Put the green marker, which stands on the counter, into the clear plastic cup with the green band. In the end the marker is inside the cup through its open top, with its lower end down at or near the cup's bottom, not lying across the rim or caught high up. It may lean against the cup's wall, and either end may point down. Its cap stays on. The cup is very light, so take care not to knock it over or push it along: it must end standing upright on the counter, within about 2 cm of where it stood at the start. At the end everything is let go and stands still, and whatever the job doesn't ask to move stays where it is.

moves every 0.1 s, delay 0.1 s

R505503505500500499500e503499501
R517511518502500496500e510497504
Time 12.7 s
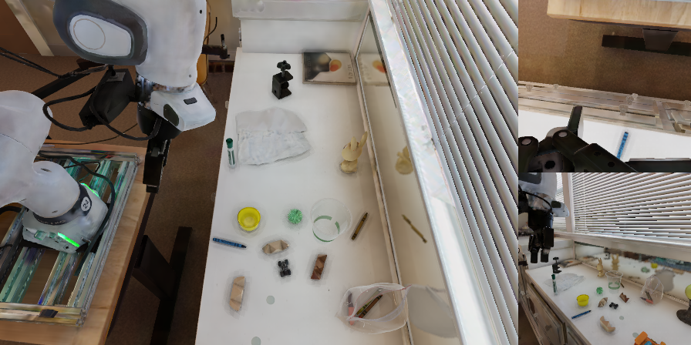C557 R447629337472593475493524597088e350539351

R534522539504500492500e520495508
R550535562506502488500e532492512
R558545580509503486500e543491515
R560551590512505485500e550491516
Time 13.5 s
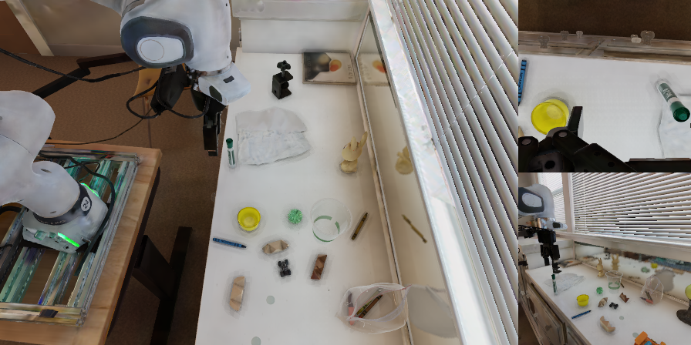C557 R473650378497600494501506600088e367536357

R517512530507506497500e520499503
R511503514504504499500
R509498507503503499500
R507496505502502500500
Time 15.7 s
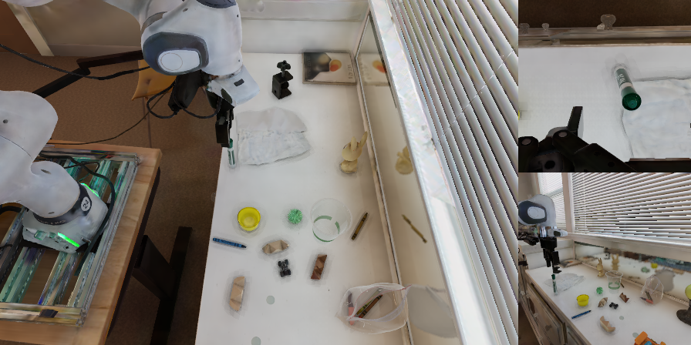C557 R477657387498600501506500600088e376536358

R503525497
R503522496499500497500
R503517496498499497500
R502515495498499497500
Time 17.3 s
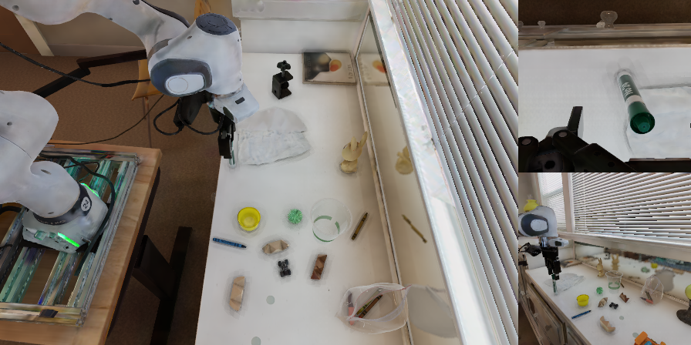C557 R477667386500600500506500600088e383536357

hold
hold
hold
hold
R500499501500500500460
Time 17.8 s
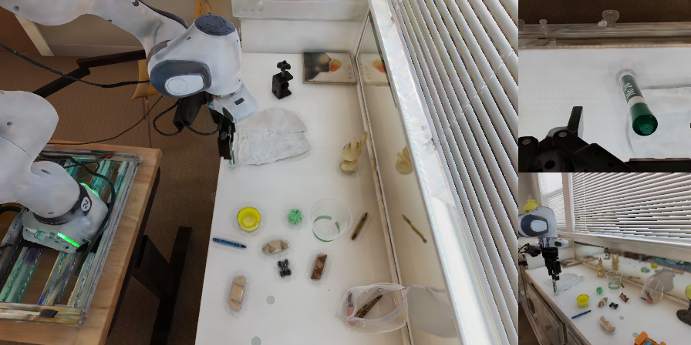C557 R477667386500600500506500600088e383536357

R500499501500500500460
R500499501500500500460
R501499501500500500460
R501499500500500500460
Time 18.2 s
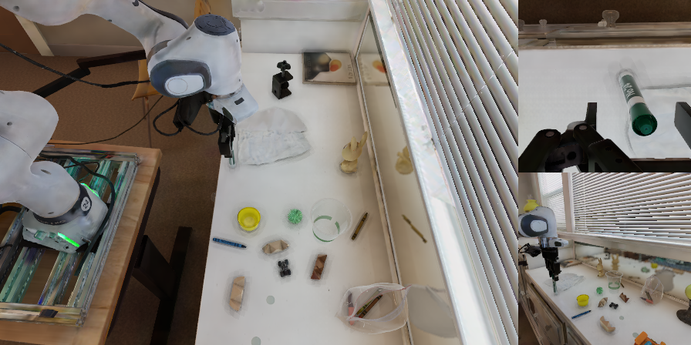C557 R477667386500600500506500600057e383536357

R501499500500500500460
R501499500500500500460
R501499500500500500461
R501499500500500500470
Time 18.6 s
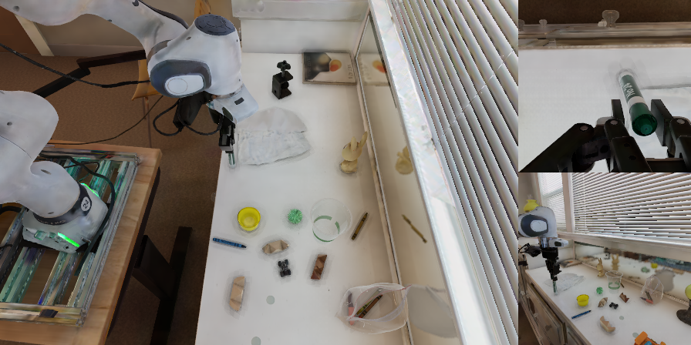C557 R477667386500600500506500600020e383536357

R501499500500500500480
R500499500500500500482
R500499500500500500482
R500499500500500500482
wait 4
R501488499
R503476498
R504457495
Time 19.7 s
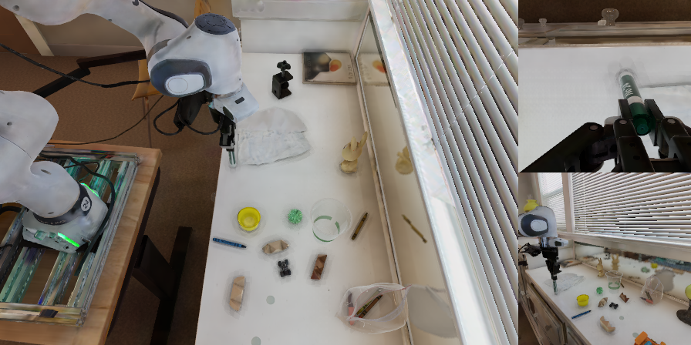C557 R478666386501600500506500600018e381536357

R504442493
R506430491
R506424491
R513428485503498501490
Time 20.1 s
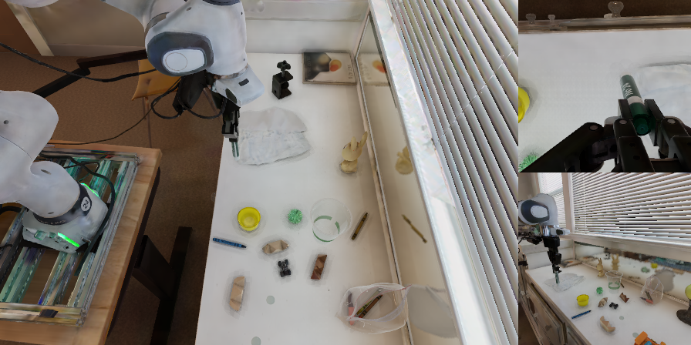C557 R482649383501600497508503600018e375536358

R520434480503498502490
R526453476504498502490
R531470472503498503490
R534484471503497503490
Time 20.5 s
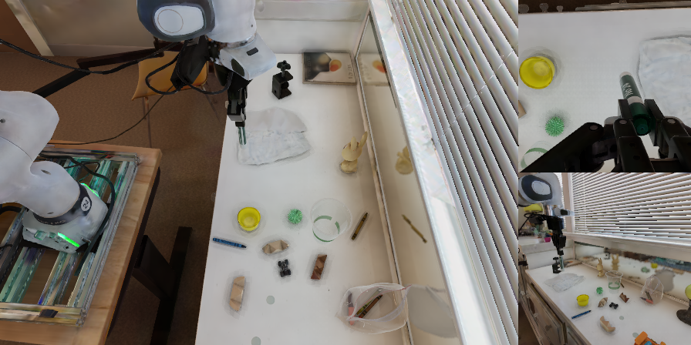C557 R489631376503600498508502600018e373536357

R536494471502497504490
R538500471502497504490
R539502471502497504490
R540503471502496503490
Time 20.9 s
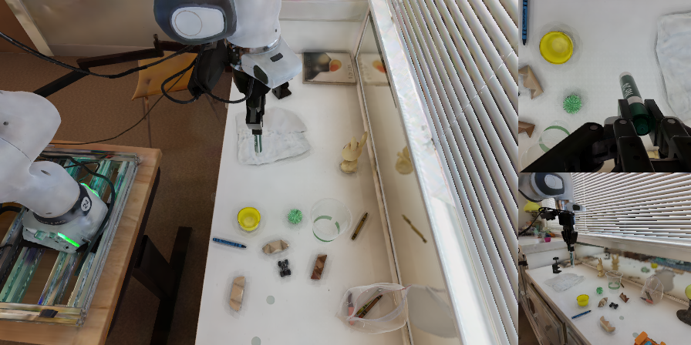C557 R499629366502600498509502600018e381536354

R540502470502496503490
R540501470502496503490
R540501470502497503490
R541501471502497503490
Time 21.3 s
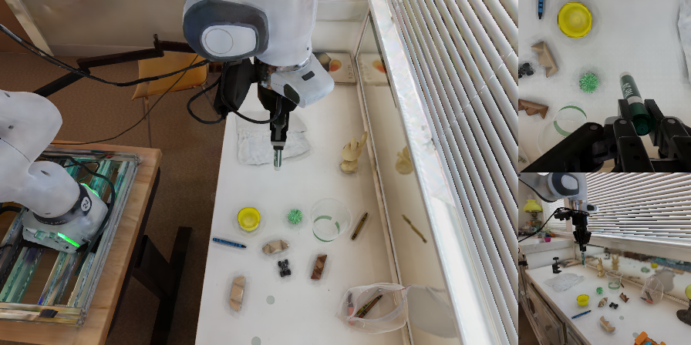C557 R510629356502600498509501600018e391537350

R541502471502497503490
R541503471502496503490
R542504471502496503490
R541504472502496502490
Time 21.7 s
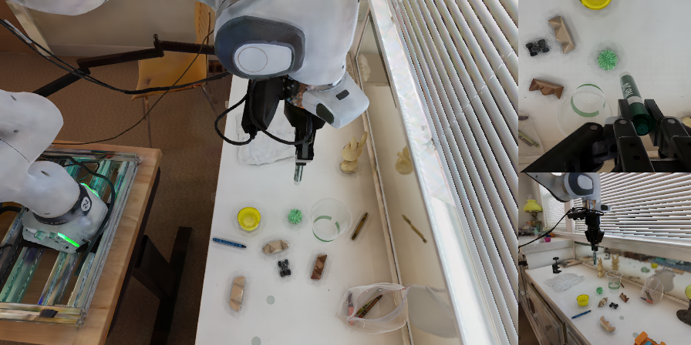C557 R521629346502600499509501600018e401540345

R531503481502497502490
R527504484502497502490
R523504486501496502490
R522504487501496502490
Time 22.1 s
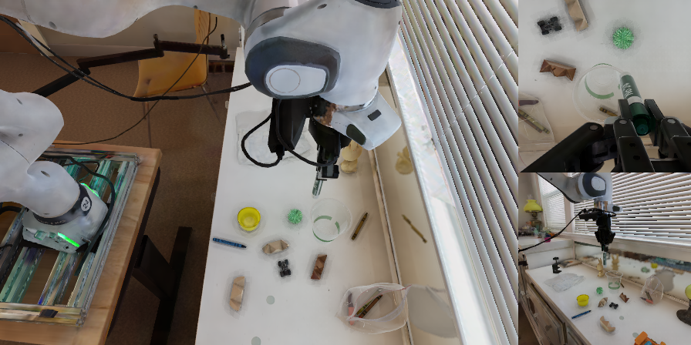C557 R529630339502600499509501600018e409543340

R520504488501496502490
R516504491501496502490
R513504493501496502490
R511504495501496502490
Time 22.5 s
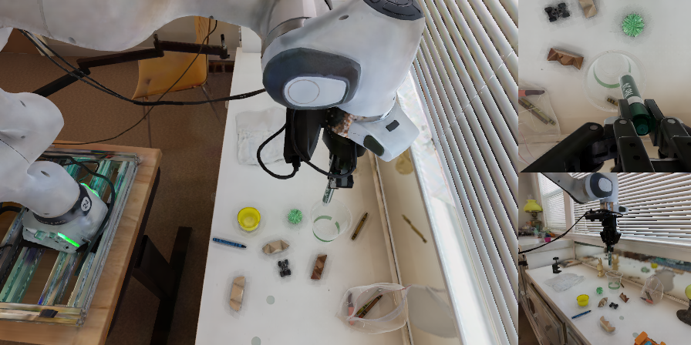C557 R534631335502600499509501600018e414546338

R510503496501496502490
R509503496501497502490
R509504495501497502490
R509504495501497502490
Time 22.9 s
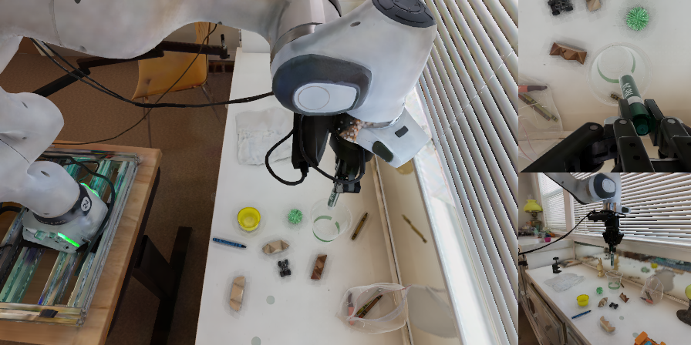C557 R536631333501600499509501600018e416547337

R507504497501496502490
R505503499501496502490
R503502501501496502490
R502501502501496502490
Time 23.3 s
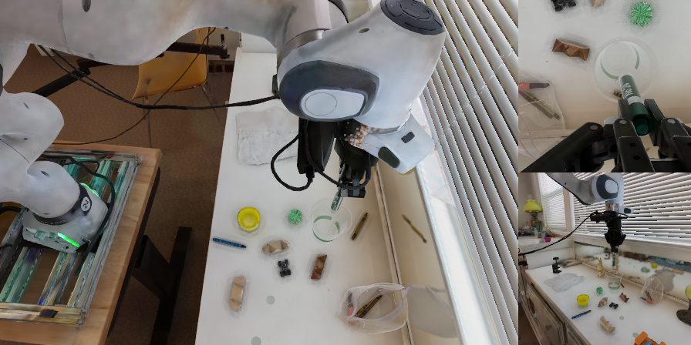C557 R538632332501600499509501600018e418548336

R502501502501496501490
R501501502501496501490
R501501502501497501490
R501501502
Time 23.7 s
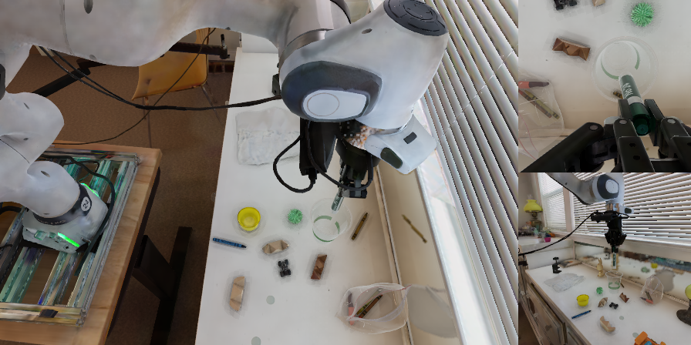C557 R538632332500600499507501600018e418549336

R501501503
R501500502
hold
hold
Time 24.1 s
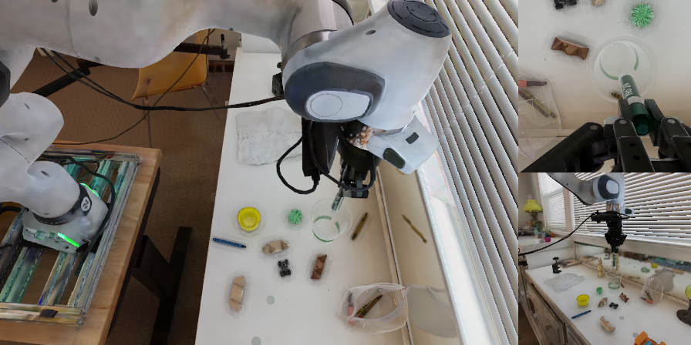C557 R538633332500600500505500600018e419549336

hold
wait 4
R499511501
R500523500
R500537499
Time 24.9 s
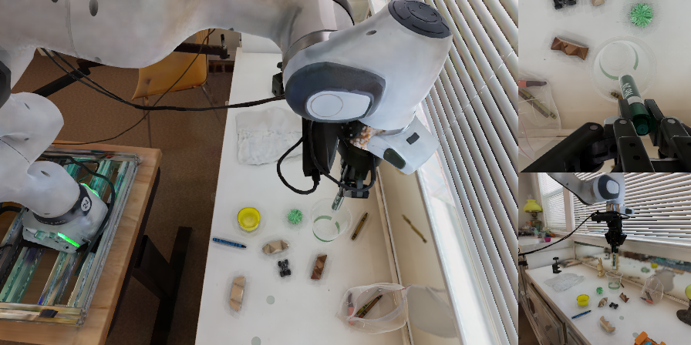C557 R538633332499600500506500600018e420550336

R501549499
R501546499
R500548499
R500544499
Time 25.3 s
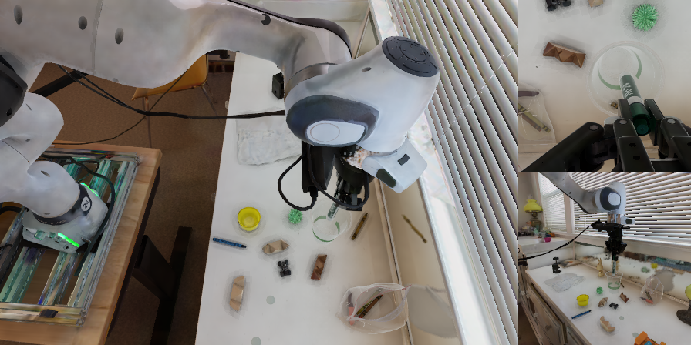C557 R538646333498600502506498600018e422552335

R500540499
R499536498498500498490
R500530497497500498490
R500525497497500498490
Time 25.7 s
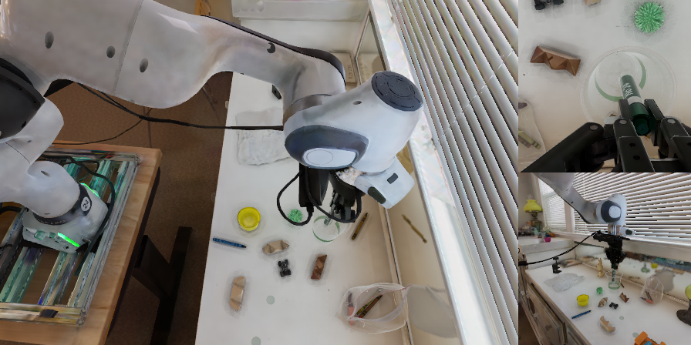C557 R538657333498600503506497600018e425554334

R500518497496500498490
R500515497496500498490
R500514497496500497490
R500514497497501497490
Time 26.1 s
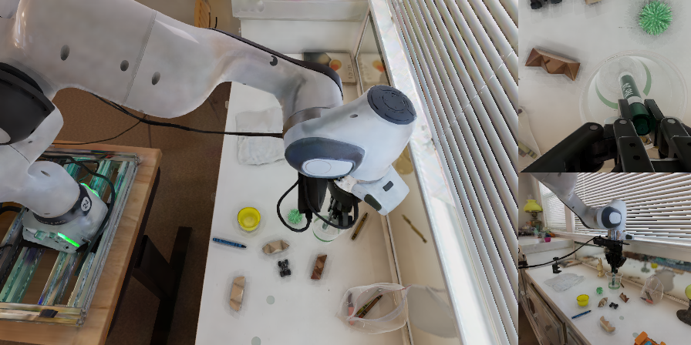C557 R538661333498600503505497600018e426555333

R499513497497501498490
R499513497497501498490
R500513497497501498490
R500512497497501498490
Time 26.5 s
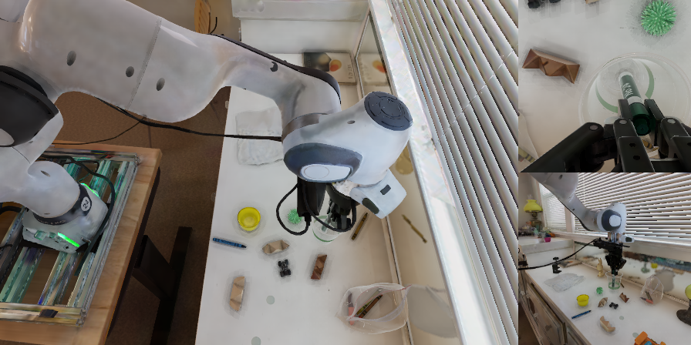C557 R538664333498600503505497600018e427556333

R500510498497501498490
R500507498497501498490
R500505498496501497490
R500504498496501497490
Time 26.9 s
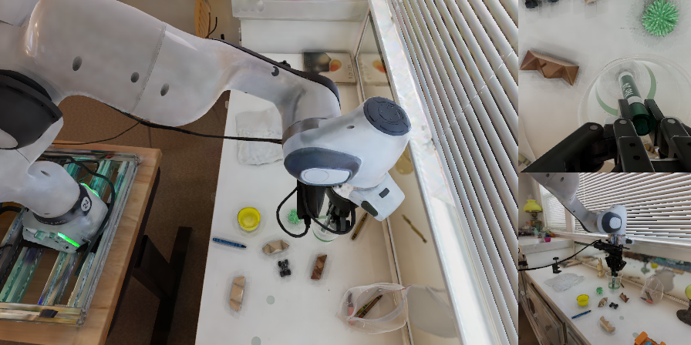C557 R538666333497600503505497600018e428556333

R500503497496501497490
R499503497497501498490
R498502498497501498490
R497501499
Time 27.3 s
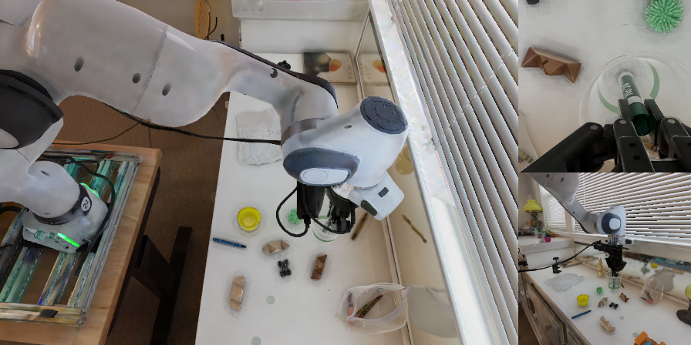C557 R539667332499600501505499600018e428556333

R497499500
R497499500
R497499500
R498499500
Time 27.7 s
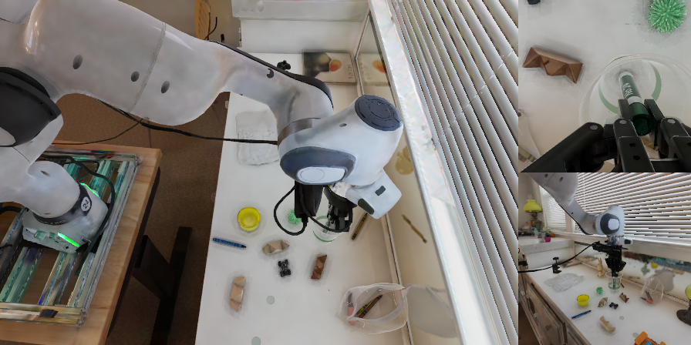C557 R538667332500600500506500600018e427556333

hold
hold
hold
hold
R501499499501500500522
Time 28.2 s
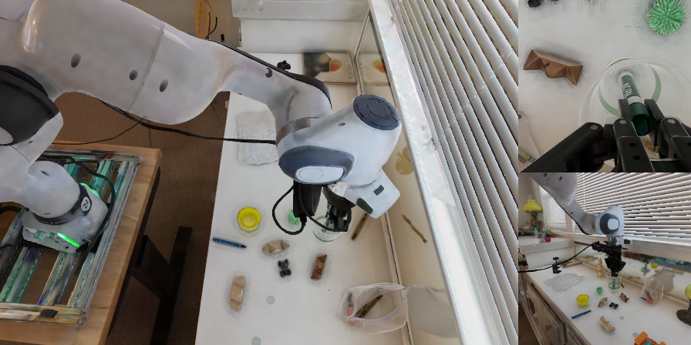C557 R538667332500600499506501600018e427555333

R501499499501500500522
R501499499501500500522
R501500500501500500515
R501500502501500501506
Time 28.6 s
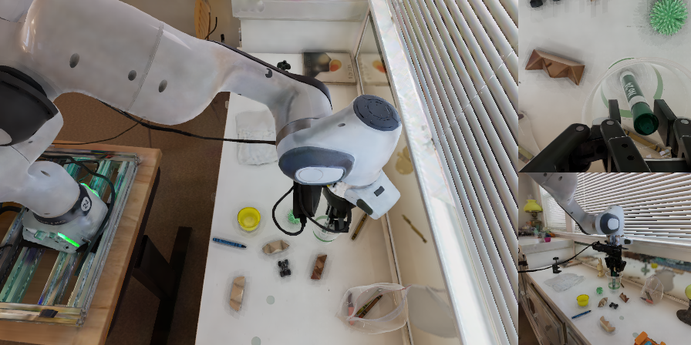C557 R538666332500600499506501600040e427555333

R501500502
R501500502
R501500502
R501500502
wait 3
R501490501
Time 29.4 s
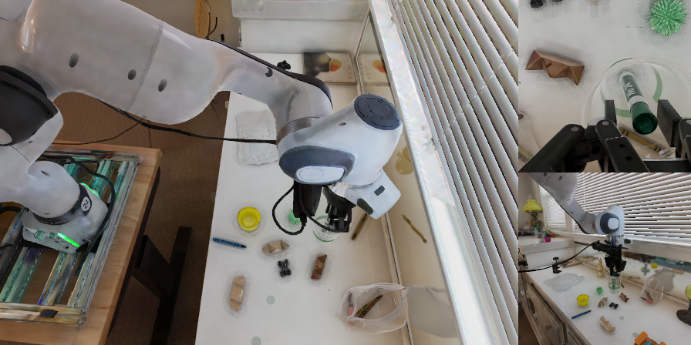C557 R538666332500600500506501600040e427555333

R501479501
R501464501
R500452500
R498450499
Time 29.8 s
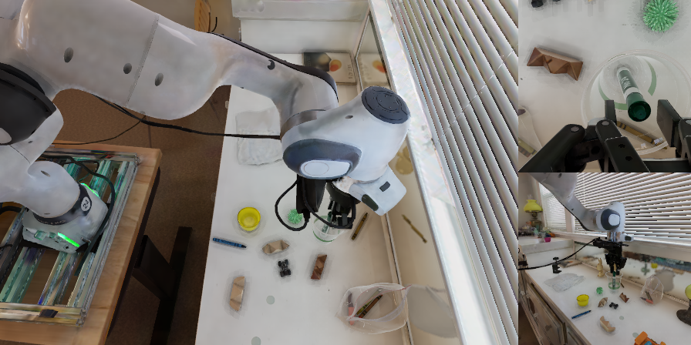C557 R539659332499600500507500600040e426554334

R497454499
R496470499
R496485499
R496496499
